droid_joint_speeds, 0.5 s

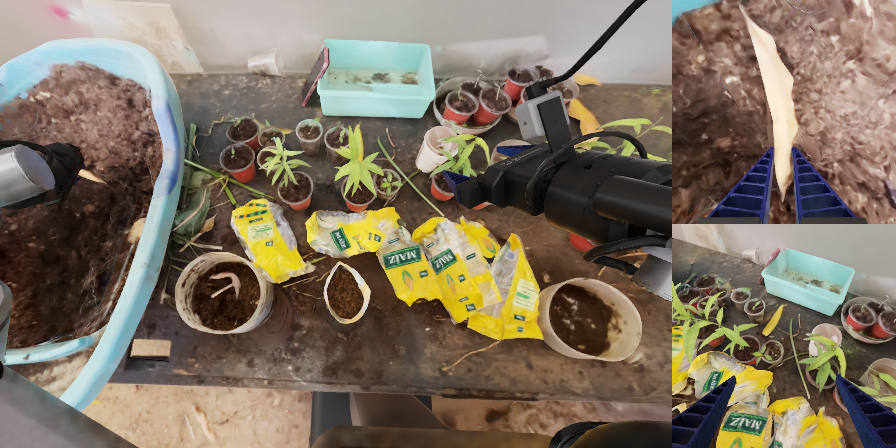R joints -66 -60 28 -134 -59 87 -38, 437 -89 321, 69 34 -64, 44 -90 0, 103. L joints 96 136 61 -46 131 27 48, 487 698 173, 52 40 -75, 83 -44 33, 21. Camera 181 127 732, 33 1 -94, 2 -100 0

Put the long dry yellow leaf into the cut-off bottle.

[0.00, 0.00, 0.00, 0.00, 0.00, 0.00, 0.00, 0.00, -0.76, -0.76, 0.19, -0.72, -0.50, 0.90, 0.84, 0.83]
